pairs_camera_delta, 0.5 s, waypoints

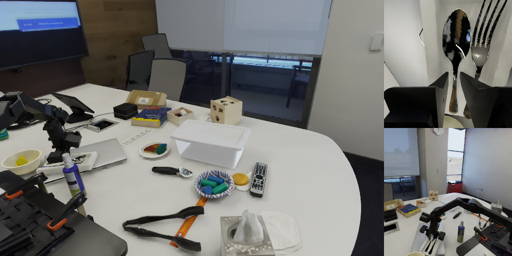R -565 139 1053, 2 82 57, 12 57 -82, 18. Camera 620, -4 -90 -44

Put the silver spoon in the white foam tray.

position x=-1 y=-28 z=-16 rotation rx=-0.2 ry=-0.1 rz=-0.1 grip=+9
